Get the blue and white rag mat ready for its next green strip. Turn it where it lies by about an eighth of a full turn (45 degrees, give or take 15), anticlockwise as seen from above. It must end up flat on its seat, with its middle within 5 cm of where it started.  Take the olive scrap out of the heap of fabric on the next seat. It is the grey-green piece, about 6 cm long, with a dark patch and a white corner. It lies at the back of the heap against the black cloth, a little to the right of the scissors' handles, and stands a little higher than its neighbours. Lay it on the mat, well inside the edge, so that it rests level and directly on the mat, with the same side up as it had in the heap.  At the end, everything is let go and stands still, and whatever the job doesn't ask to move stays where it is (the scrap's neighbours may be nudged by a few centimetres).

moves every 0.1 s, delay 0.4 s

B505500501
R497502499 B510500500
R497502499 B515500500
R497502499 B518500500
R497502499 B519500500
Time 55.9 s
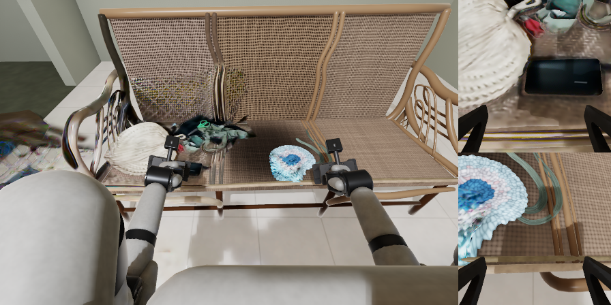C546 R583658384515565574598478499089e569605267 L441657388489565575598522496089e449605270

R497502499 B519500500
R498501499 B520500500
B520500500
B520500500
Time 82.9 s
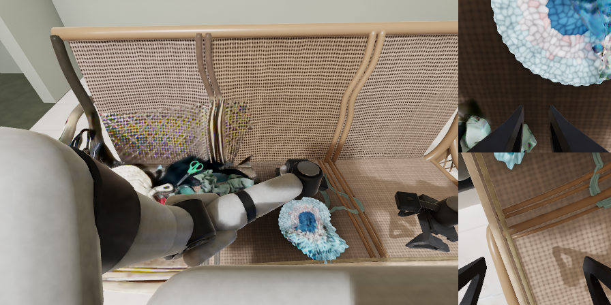C546 R618650321471595509528500596089e623537256 L542658351500600506499506400022e482587292

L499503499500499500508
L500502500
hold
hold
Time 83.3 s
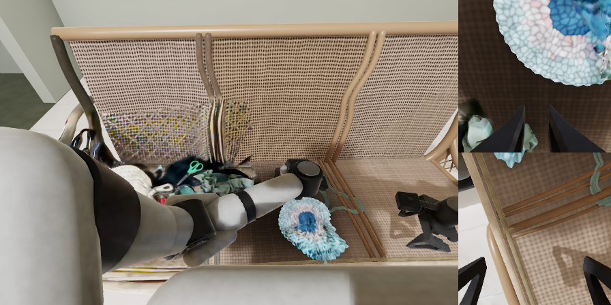C546 R619650321471595509528500596089e623537256 L542658351500600507499507400020e482587292

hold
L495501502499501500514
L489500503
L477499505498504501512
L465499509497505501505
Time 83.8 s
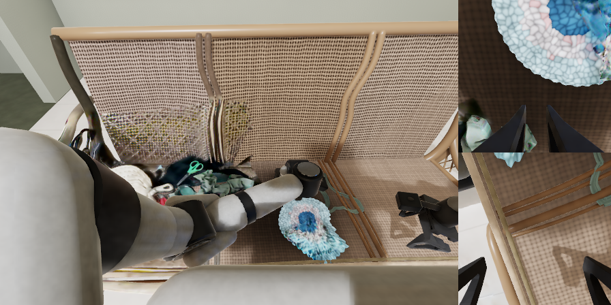C546 R619650321471595509528500596089e623537256 L542658351500600507499507400019e481588292

L473499509
L472499508499502501516
L473498506498504500516
L472497507498504500509e475490506
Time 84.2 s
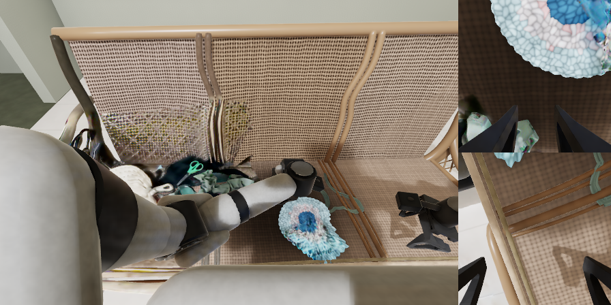C546 R619650321471595509528500596089e623537256 L538658352500600506495506400034e478588292

L472500507498502501515e478489506
L478497509500503501514
L485497507500503500508
L487498504
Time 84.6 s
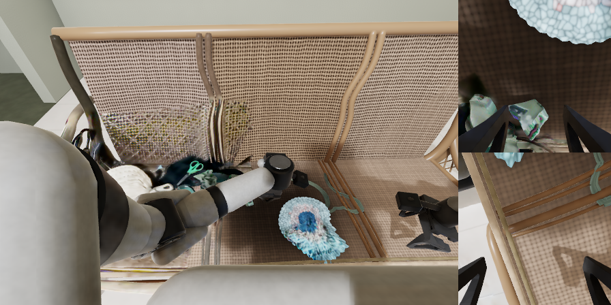C546 R619650321471595509528500596089e623537256 L528657355501600504491504400050e469587293

L488498505499501500500
L491498504
L492498504499501500506
L492499502499502500506e492493504
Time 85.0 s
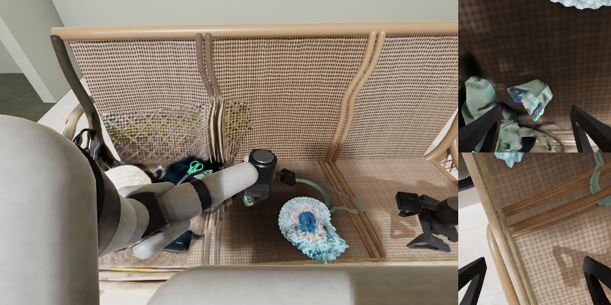C546 R619650321471595509528500596089e623537256 L520657356500600502488502401064e463584294

L491498503e492492504
L490497506
L494500502
L498500501
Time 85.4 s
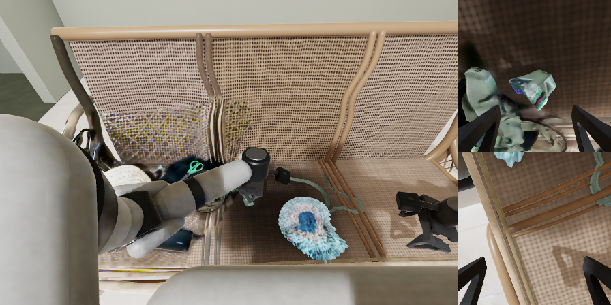C546 R619650321471595509528500596089e623537256 L517657357500600501487501401067e460583294

hold
hold
L497500500500501499495
L494501499500501499495
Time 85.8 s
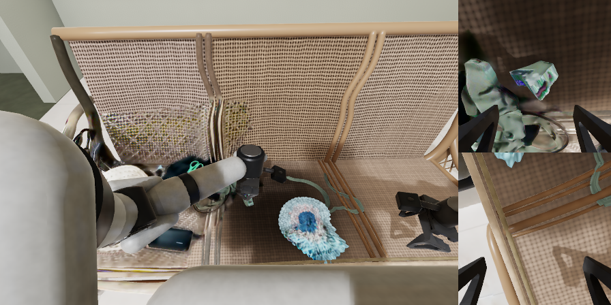C546 R619650321471595509528500596089e623537256 L514656359499600501487501401069e458581295

L488504498499499500495
L486506497499497500495
L486506497499494499495
L486508496498492499495
L490514496498494500495
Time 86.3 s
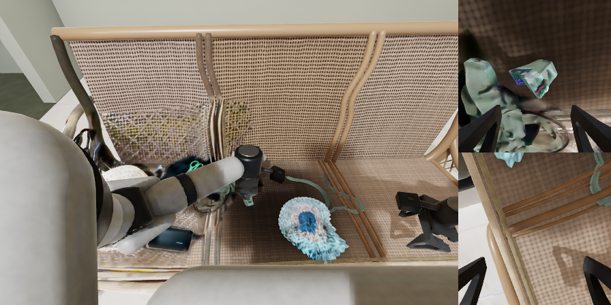C546 R619650321471595509528500596089e623537256 L513656358500600501486501401064e457581294

L495518497499497500495
L497522497499499500495
L500522498499500500495
L505514499499500500495
